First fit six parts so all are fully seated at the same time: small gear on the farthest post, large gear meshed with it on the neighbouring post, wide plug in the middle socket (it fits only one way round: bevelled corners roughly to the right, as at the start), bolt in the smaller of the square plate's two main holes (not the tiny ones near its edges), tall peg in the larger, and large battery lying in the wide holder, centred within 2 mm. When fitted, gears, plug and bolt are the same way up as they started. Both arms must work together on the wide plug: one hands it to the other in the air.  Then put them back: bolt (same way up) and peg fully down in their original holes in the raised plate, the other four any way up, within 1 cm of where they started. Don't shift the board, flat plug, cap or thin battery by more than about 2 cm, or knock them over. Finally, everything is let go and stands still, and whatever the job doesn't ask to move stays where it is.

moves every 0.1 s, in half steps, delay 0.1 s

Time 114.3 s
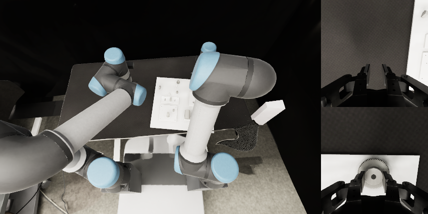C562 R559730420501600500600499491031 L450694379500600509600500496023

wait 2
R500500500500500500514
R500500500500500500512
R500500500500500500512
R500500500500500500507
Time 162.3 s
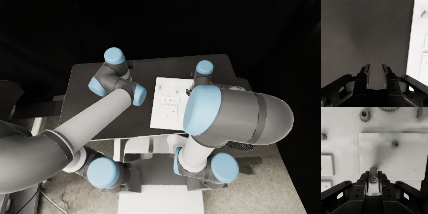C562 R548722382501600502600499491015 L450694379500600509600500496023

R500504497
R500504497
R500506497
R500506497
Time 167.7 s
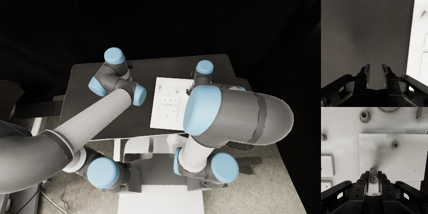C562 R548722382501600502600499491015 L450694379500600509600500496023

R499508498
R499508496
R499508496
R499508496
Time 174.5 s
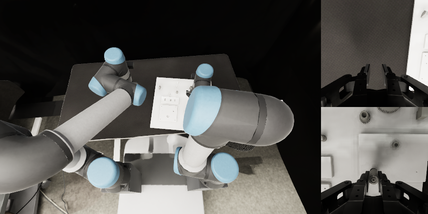C562 R548723382501600507600499491015 L450694379500600509600500496023

R499506496
R499506496
R499506496
R499506496
R499506496
R499506496
R499506496
R499506496
R499506496
R499506496
R499506496
R499506496
R499500496
R499488496
R499484496
R500486500
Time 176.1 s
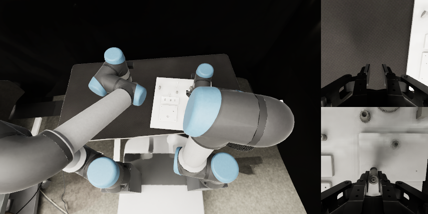C562 R548722381501600507600499491015 L450694379500600509600500496023

R500494500
R500496503
R500496503
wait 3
R500498503503500500490
R501498504510500500490
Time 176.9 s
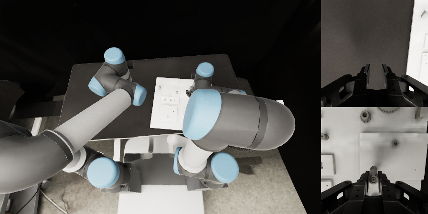C562 R548721381501600507600499491015 L450694379500600509600500496023

R502498506512500499490
R502500503509500498490
hold
hold
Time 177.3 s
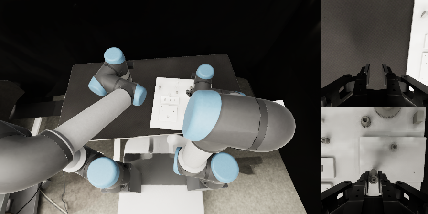C562 R548721382502599512600499491015 L450694379500600509600500496023

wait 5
R500502500
R500504500
R500506500
R499508498
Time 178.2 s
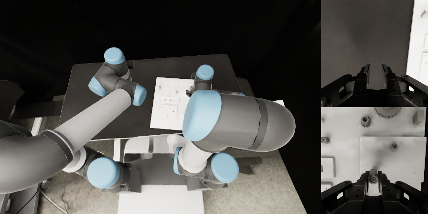C562 R548721382502599512600499491015 L450694379500600509600500496023

R499508498
R500508500
R500508500
R499508498
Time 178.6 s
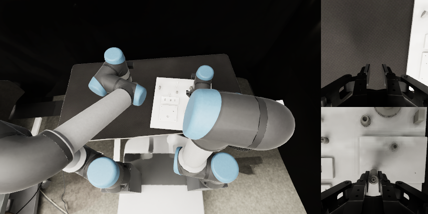C562 R548722382502599513600499491015 L450694379500600509600500496023

R499506498
R499506498
R500506500
R500508500
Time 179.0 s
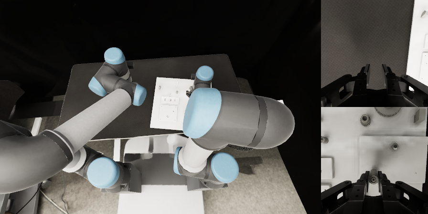C562 R548723382502599513600499491015 L450694379500600509600500496023

R500508500
R499506498
R499506498
R499506498
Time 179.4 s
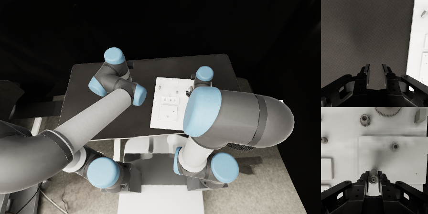C562 R548723382502599513600499491015 L450694379500600509600500496023

R499506498
R498506497
R498506497
R498506497
R498506497
R498506497
R498506497
R498506497
R498506497
R498506497
R498506497
R498506497
R499506498
R499508498
R498508497
R498508497
R498508497
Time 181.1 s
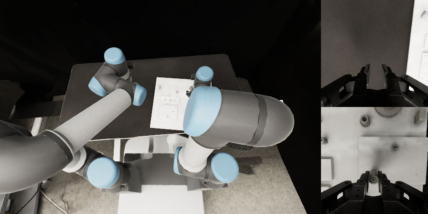C562 R548723382502599513600499491015 L450694379500600509600500496023

R499508496
R499508496
R498506497
R498506497
R499508496
R499508496
R499506496
R499506496
R499508496
R498508497
R498502497
R499490496
R499484496
R499488498
hold
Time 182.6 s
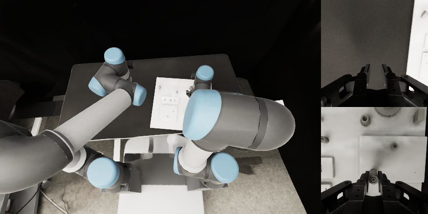C562 R548722382502599512600499491015 L450694379500600509600500496023

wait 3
R500502500
R502504499
R502506499
R502506499
R502508499
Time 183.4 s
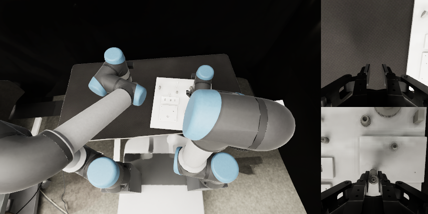C562 R548722382502599512600499491015 L450694379500600509600500496023

R500506497
R500506497
R500506497
R500506497
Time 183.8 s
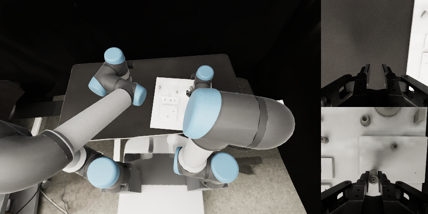C562 R548722382502599512600499491015 L450694379500600509600500496023

R500506497
R500506497
R500508497
R500508497
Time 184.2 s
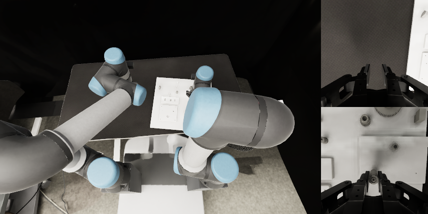C562 R548723382502599512600499491015 L450694379500600509600500496023

R500506497
R500504497
R501504494
R501504494
R500504497
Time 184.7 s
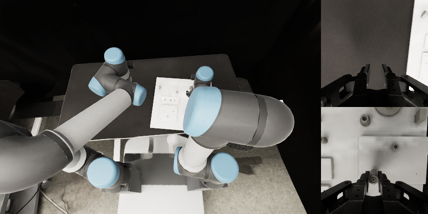C562 R548723382502599513600499491015 L450694379500600509600500496023

R500504497
R500504497
R499504496
R499504496
R501504494
R501504494
R499504496
R499504496
R499504496
R499506496
R499506496
R499506496
R501508494
R501508494
R501508494
R501508494
R500500500500500500490
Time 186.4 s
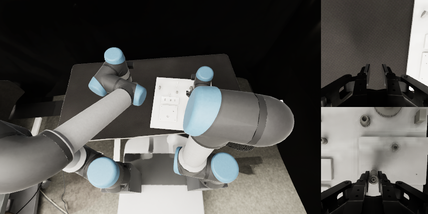C562 R548723382502599514600499491015 L450694379500600509600500496023

R500500500
R500488500
R501494502
hold
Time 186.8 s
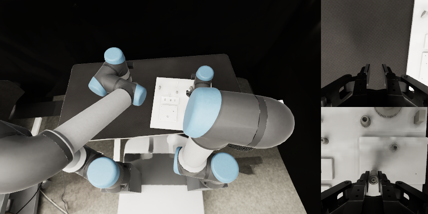C562 R548723382502599513600499491015 L450694379500600509600500496023

R500496500
R500492497
R501492494498500501490
R500494497
hold
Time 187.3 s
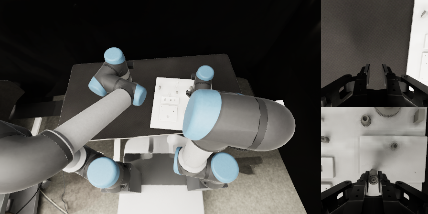C562 R548722381501599512600500491015 L450694379500600509600500496023

R501496502
R501496502
R501496502
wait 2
R501500502
R500502503
R500504503
R500506503
R498506501
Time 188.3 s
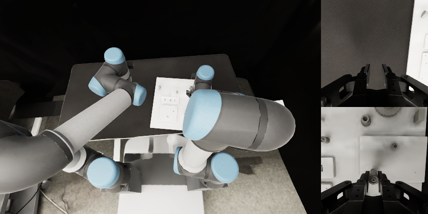C562 R548722382501599512600500491015 L450694379500600509600500496023

R500508500
R499508498
R499508498
R498508497
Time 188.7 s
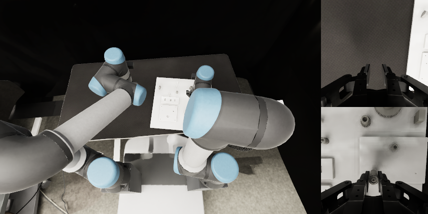C562 R548722382501599513600500491015 L450694379500600509600500496023

R498508497
R498508497
R498508497
R498508497
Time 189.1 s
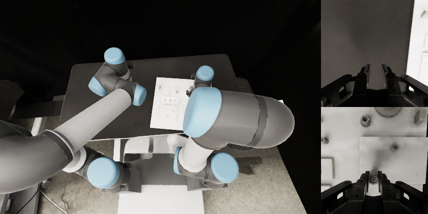C562 R548723382501599513600500491015 L450694379500600509600500496023

R499508496
R499508496
R499506496
R498506497
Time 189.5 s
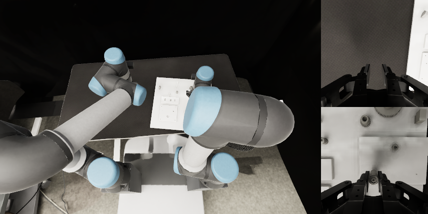C562 R548723382501599513600500491015 L450694379500600509600500496023

R498506497
R498504497
hold
hold
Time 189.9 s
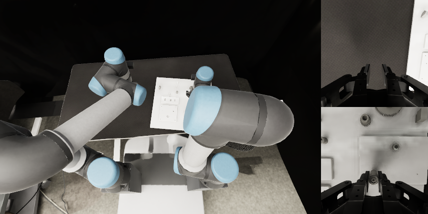C562 R548724382501599513600500491015 L450694379500600509600500496023

hold
R499504498
R499504498
R500504497
R499504496
R499504496
R500504497
R500504497
R499504496
R500504497
R500504497
R500504497
R500504497
R500504497
R500504497
R500504497
R500504497
R500506497
R500506497
R500506497
R499508496
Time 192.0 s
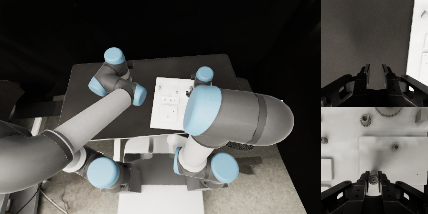C562 R548724382502599513600500491015 L450694379500600509600500496023

R500500500
R500500500500500500490
R500480503
R498486504
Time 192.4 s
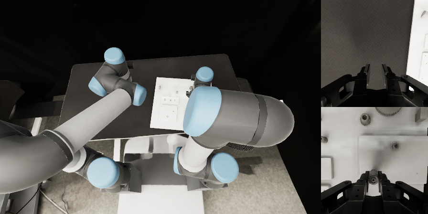C562 R548724382502599513600500491015 L450694379500600509600500496023

R500490503
R500496503
R501494502500500500490
R501494502497500500490
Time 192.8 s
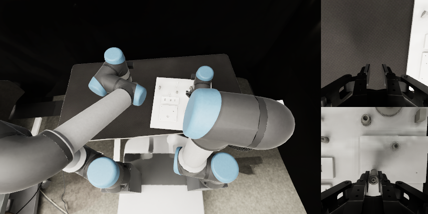C562 R548723382502599513600500491015 L450694379500600509600500496023

R501494502
R501496504
R501496504
hold
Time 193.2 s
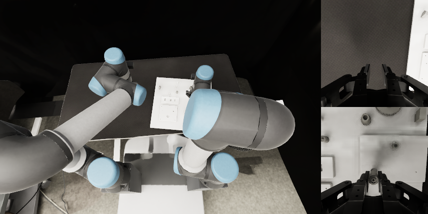C562 R548722382502599512600499491015 L450694379500600509600500496023

hold
hold
hold
R502498499503500500490
R502498496508500501490
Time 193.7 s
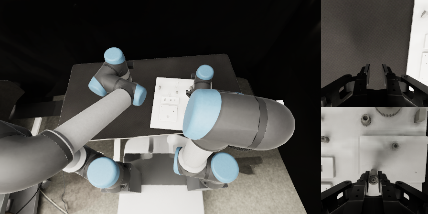C562 R548722382502599512600499491015 L450694379500600509600500496023

R501498494510500500490
R499500496507500499490
hold
hold
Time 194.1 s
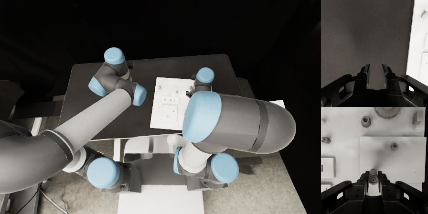C562 R548721381502599517600500491015 L450694379500600509600500496023

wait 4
R502502499
R502504499
R499506498
R499506498
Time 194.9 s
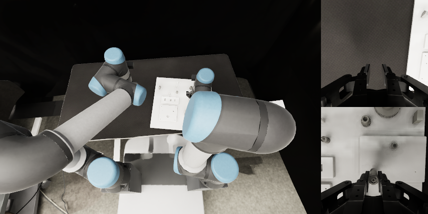C562 R548722381502599517600500491015 L450694379500600509600500496023

R499508498
R502506499
R502508499
R502506499
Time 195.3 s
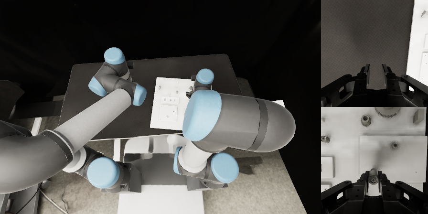C562 R548722381502599517600500491015 L450694379500600509600500496023

R499508498
R499506498
R499506498
R500506500
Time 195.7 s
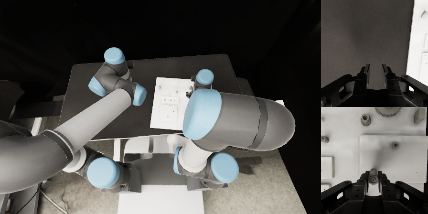C562 R548723381502599517600500491015 L450694379500600509600500496023

R500508500
R500506500
hold
hold
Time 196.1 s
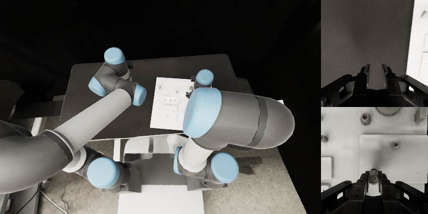C562 R548724381502599517600500491015 L450694379500600509600500496023

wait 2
R500502500
R500504500
hold
R500504497
R500504497
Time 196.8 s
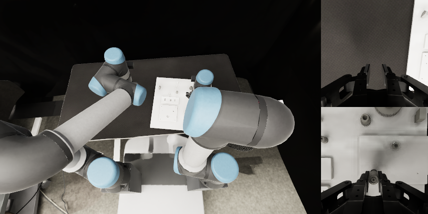C562 R548724381502599517600500491015 L450694379500600509600500496023

R500504497
R500504497
R500502497
R500502497
R500504497
R500504497
R500502497
R499502496
R499502496
R500502497
R500504497
R500504497
R500504497
R499506496
R499506496
R499506496
R499506496
R499506496
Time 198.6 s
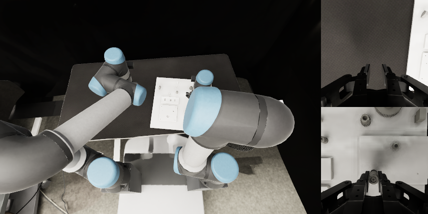C562 R548724381502598517600500491015 L450694379500600509600500496023

R499506496
R499506496
R499506496
R499506496
R499506496
R499506496
R499506496
R499504496
R499504496
R499506496
R499508496
R499508496
R499506496
R499506493
R499506493
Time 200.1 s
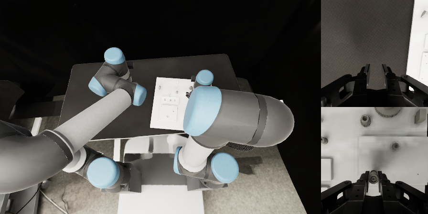C562 R548724382502598518600500491015 L450694379500600509600500496023

R499506493
R499506493
R499506493
R499506493
R499506493
R499506493
R499506493
R499506493
R499506493
R499500493
R499488493
R501482494
R500484500
R501492502
R501496502
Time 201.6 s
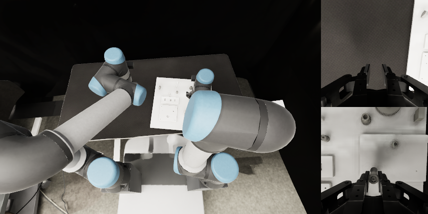C562 R548723380502599516600500491015 L450694379500600509600500496023

R502496503
R501496504
R501496504
R501496502
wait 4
R501502504493500501490
R501508512483500501490
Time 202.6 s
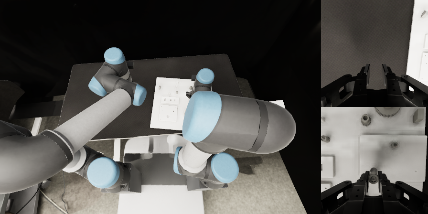C562 R548722381502599516600500491015 L450694379500600509600500496023

R501508514480500500490
R501506507488500501490
hold
hold
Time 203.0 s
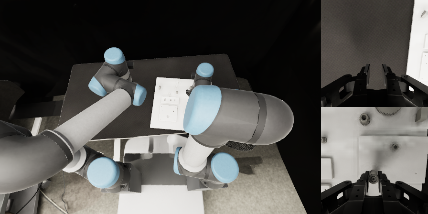C562 R548723382501600507600500491015 L450694379500600509600500496023

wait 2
R498504501
R498504501
R498506501
R500506500
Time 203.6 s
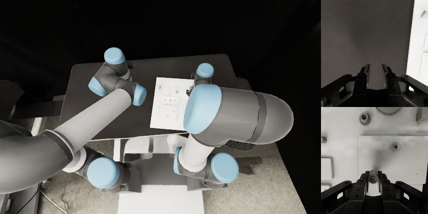C562 R548723382501600507600500491015 L450694379500600509600500496023

R499506498
R499506498
R499506498
R499504498
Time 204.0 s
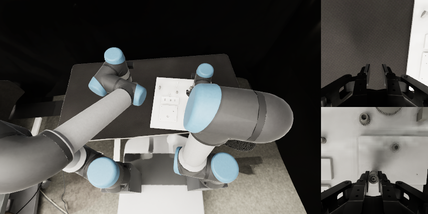C562 R548724383501600507600500491015 L450694379500600509600500496023

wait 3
R498502501
hold
R500502503
R501500504
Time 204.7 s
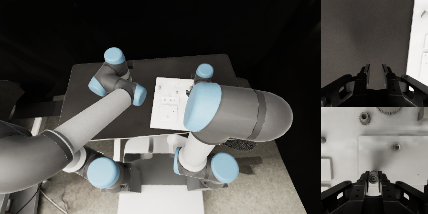C562 R548725383501600507600500491015 L450694379500600509600500496023

R501502504
hold
R500502503
R500502503
R500502503
R501502502
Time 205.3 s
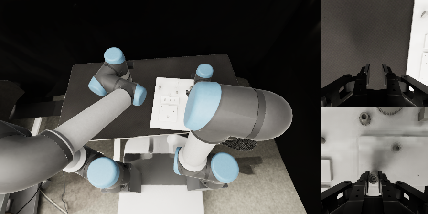C562 R548725383501600507600500491015 L450694379500600509600500496023

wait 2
R500500500
R500500497
R499500496
R501500494
R499502493
R499502493
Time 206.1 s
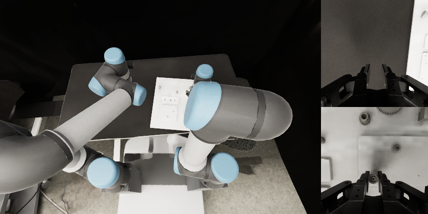C562 R548725383501600508600500491015 L450694379500600509600500496023

R500504490
R500506490
R500506490
R498506491
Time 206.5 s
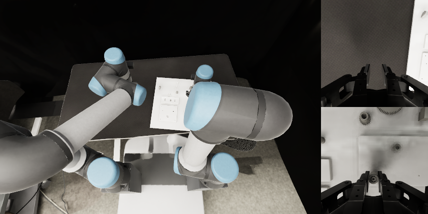C562 R548726382501600508600500491015 L450694379500600509600500496023

R498508491
R499508493
R499506493
R498506491
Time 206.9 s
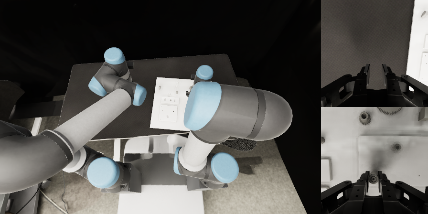C562 R548726382501600508600500491015 L450694379500600509600500496023

R498506491
R499506493
R498506491
R498506491
R499506493
R499506493
R498506491
R498506491
R499506493
R499506493
R498506491
R499504493500500500490
R499504496
R500502497503500500490
R500502500
R500502497506500501490
